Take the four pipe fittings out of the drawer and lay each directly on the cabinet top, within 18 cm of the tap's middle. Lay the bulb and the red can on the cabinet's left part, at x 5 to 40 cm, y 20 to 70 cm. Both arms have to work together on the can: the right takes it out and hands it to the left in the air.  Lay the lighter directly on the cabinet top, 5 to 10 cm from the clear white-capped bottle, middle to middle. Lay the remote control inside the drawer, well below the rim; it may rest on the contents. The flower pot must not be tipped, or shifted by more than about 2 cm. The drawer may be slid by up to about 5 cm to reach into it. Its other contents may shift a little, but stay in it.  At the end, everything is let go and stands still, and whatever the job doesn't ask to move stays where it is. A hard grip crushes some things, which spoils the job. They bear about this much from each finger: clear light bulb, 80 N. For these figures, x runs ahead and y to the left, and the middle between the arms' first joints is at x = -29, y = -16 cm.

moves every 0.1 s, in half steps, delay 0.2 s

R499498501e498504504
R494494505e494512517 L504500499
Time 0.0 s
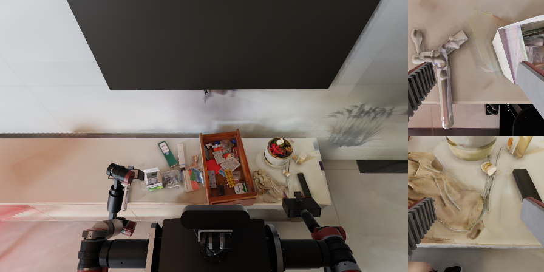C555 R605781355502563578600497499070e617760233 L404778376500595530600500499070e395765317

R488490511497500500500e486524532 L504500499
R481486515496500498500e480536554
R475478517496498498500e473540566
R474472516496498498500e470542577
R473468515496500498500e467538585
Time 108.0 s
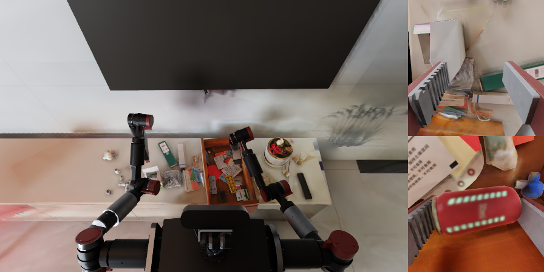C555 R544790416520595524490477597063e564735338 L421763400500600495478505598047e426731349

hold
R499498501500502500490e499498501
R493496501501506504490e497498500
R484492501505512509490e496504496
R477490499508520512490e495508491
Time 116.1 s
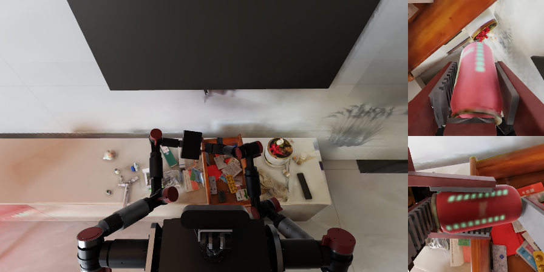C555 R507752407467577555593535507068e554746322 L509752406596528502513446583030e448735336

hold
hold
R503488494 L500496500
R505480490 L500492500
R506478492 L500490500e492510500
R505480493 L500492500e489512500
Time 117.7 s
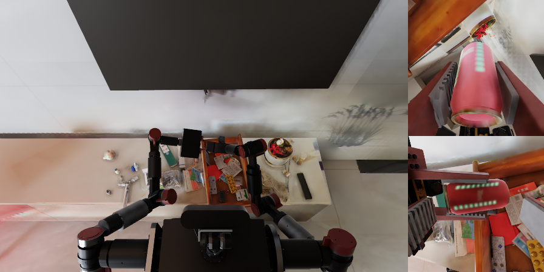C555 R509744403468577555594535506070e554742325 L509748406596528502513446583030e445738336

R501494499 L499496499
R503486497500500500493 L494488500e486510502
R503476494500500500493 L489482500e483510505
R502482496500500500486 L490488501
R501494499500500500486 L496496501
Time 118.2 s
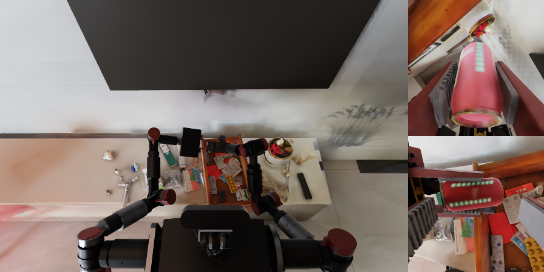C555 R510741402468577555594534506067e554741327 L508745406596528502513446583030e444738336

R500498500500500500486
R500500500500500500486
R500500500500500500486
R500500500500500500486
R500500500500500500486
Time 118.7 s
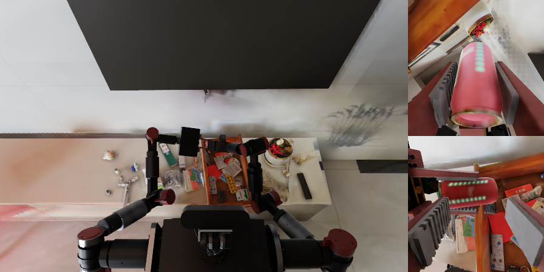C555 R510739402468577555594534506043e554740327 L507744406596528503513446583030e443739337

R500500500500500500486
R500500500500500500490
R500500500500500500495
hold
hold
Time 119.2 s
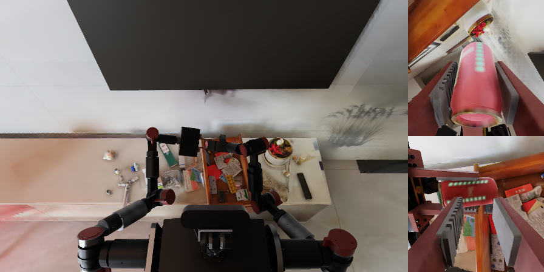C555 R510739402468577555594534506024e554740327 L507744406596528503513446583030e442738337

L490514510494496505490e496500501
L456552535481486518490e477498513
L407596564468474533490e454496527
L354628586456460544490e431490537
L301640594450448549490e414484542
L256636587448438553490e404474543
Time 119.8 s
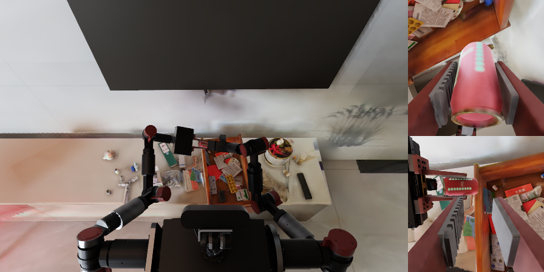C555 R510739402468577555594534506023e554740327 L493759416589545509508465593030e435737341

L223620569448430553490e399468539
L214594544454430548490e398462532
L226566519463434542490e404460523
L259540499470442536490e419462515
L318522489478454526490e436468510
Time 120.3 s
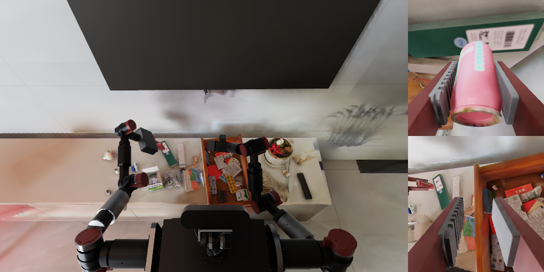C555 R510739402468577555594534506023e554740327 L426791433548585520456504590030e411730350

L391508492487472515490e460480504
L458502496497490506490e483490502
L492500500
hold
hold
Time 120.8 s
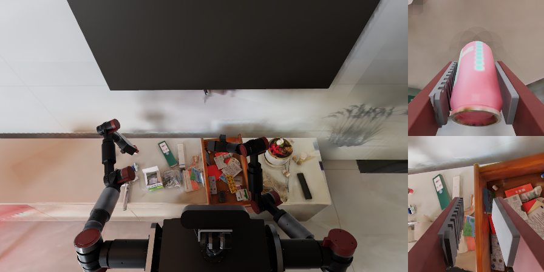C555 R510739402468577555594534506023e554740327 L393795432527594519431505572030e399724352

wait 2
L501512499
L503524500497502500490
L501522499e489490502
L497510503
L499512501
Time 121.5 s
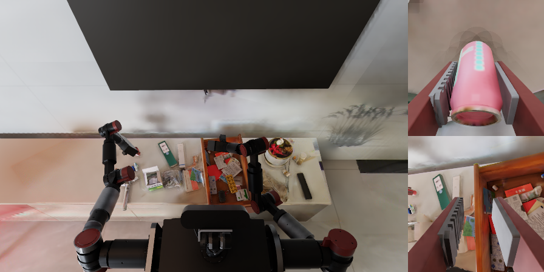C555 R510739402468577555594534506023e554740327 L394799431528594517432507573030e399724352

L500508500500500500521
L500502500500500500521
L500500500500500500513
hold
hold
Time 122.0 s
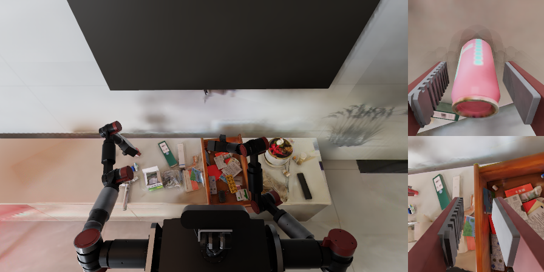C555 R510739402468577555594534506023e554740327 L394800431528594517432507573048e397723352

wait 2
L500488500
L500476500
L500472500
L500472500
L500480500
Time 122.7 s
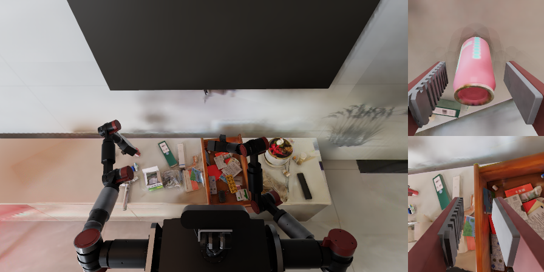C555 R510739402468577555594534506023e554740327 L393797431528595517432506573049e398723352

L501480501e497508497
L501476501e496506498
L500474500
L499474499
L500476500500500500495
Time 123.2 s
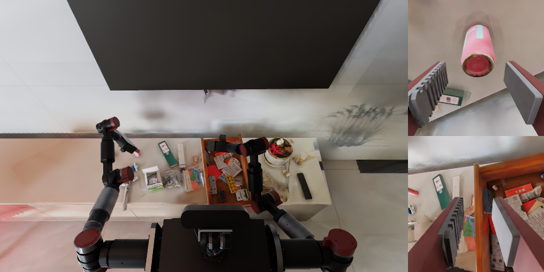C555 R510739402468577555594534506023e554740327 L394791431528594517432507573049e398723353

L500478500500500500495
L499486501
hold
hold
hold
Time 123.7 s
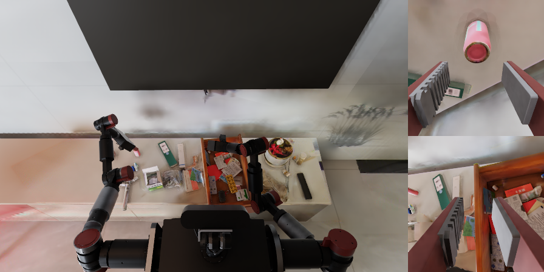C555 R510739402468577555594534506023e554740327 L393786431528594517432506573045e398722353

R501502501501498499500e501500501
R500506506503494494500e504500502
R500512511503488489500e507500505
R501518516506482483500e510502507
R503524521508478479500e512504508
R505532526509474475500e517504509
